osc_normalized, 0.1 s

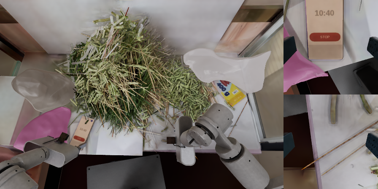R 342 -337 70, 0 0 -100, 98 -20 0, 94. L 423 133 75, 26 -14 -96, -46 -89 0, 94. Base. Camera 333 -197 776, 35 -3 -94, -16 -99 -3

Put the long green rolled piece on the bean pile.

[0.016, 0.091, -0.073, 0.004, 0.005, 0.017, -1.00, 0.000, 0.000, 0.000, 0.000, 0.000, 0.000, -1.00, 0.002, 0.000, 0.002]
